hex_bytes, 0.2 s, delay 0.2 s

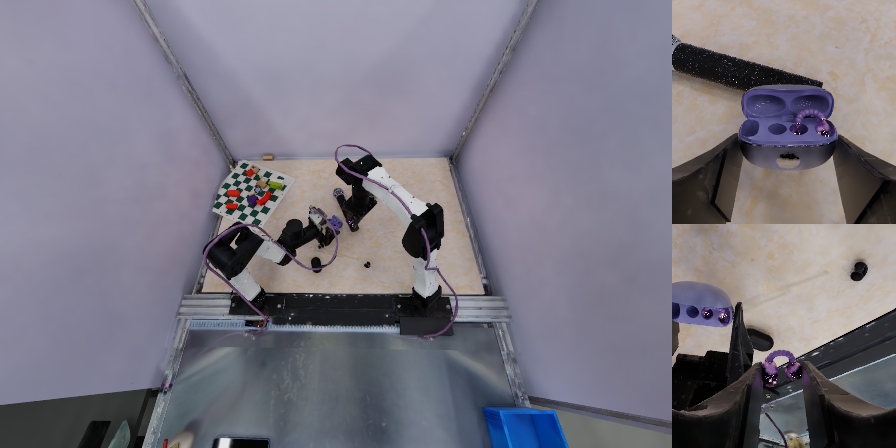R 32 783 453, 0 100 -1, 76 -1 -65, 29. L -50 879 486, 78 19 59, 61 -5 -79, 65. Camera 974, -3 87 49, 100 4 0

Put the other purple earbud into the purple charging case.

80380587C7EB80281CB9381F91088774A80C82EBAD
